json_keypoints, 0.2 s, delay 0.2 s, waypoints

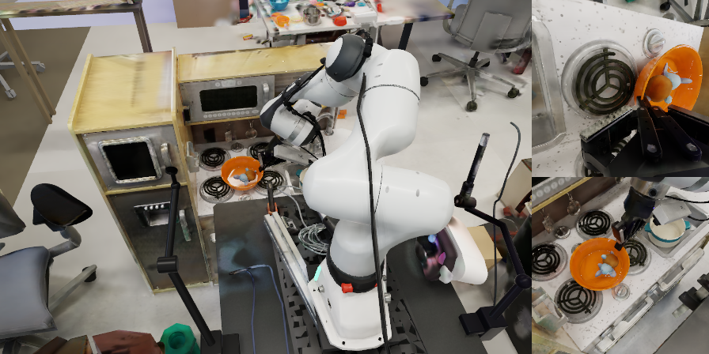R 582 149 130, -2 51 -86, -9 86 51, 3. Camera -404 236 1169, 67 -7 -74, -10 -99 0
{"arm": {"points": [584.7, 88.0, 233.7, 582.8, 139.4, 124.6, 580.7, 158.8, 136.2]}}

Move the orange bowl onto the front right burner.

{"arm": {"points": [583.5, 18.2, 243.2, 576.0, 71.1, 135.3, 572.9, 87.9, 145.6]}}
